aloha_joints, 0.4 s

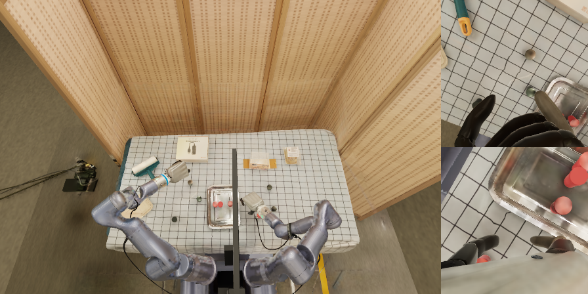R joints 45 -82 6 -113 -42 55 -54, 318 -93 71, -18 29 -94, 84 54 0, 41, tips -3 93 120, -16 127 141, -25 79 102, -36 78 79, -53 79 71. L joints -71 -39 22 -100 95 56 28, 441 263 260, 8 4 -100, 47 -88 0, 42, tips 36 90 119, 61 124 135, 54 76 86, 61 79 67, 72 81 52. Camera -83 13 1416, 50 3 -86, 3 -100 -2
[-1.242, -0.674, 0.386, -1.753, 1.666, 0.971, 0.484, 0.42, 0.036, 0.090, 0.119, 0.061, 0.124, 0.135, 0.054, 0.076, 0.086, 0.061, 0.079, 0.067, 0.072, 0.081, 0.052, 0.777, -1.429, 0.100, -1.978, -0.731, 0.964, -0.944, 0.39, -0.003, 0.093, 0.120, -0.016, 0.127, 0.141, -0.025, 0.079, 0.102, -0.036, 0.078, 0.079, -0.053, 0.079, 0.071]

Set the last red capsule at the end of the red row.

[-1.242, -0.674, 0.386, -1.753, 1.666, 0.971, 0.484, 0.48, 0.035, 0.090, 0.118, 0.061, 0.124, 0.135, 0.054, 0.076, 0.086, 0.061, 0.079, 0.067, 0.072, 0.081, 0.052, 0.644, -1.343, 0.053, -1.943, -0.947, 0.890, -0.816, 0.46, -0.003, 0.093, 0.120, -0.016, 0.126, 0.141, -0.025, 0.079, 0.102, -0.036, 0.078, 0.079, -0.053, 0.079, 0.071]
